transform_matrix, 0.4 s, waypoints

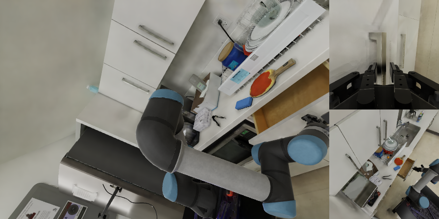R 352 -439 -117, 69 19 -70, -67 -20 -71, 24. Camera -83 -782 539, 49 86 -15, 31 -33 -89
matrix: 0.276 -0.673 0.686 0.352 -0.961 -0.198 0.192 -0.439 0.006 -0.712 -0.702 -0.117; gripper: 0.024

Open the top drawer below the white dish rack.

matrix: 0.275 -0.677 0.683 0.304 -0.961 -0.198 0.190 -0.452 0.007 -0.709 -0.705 -0.117
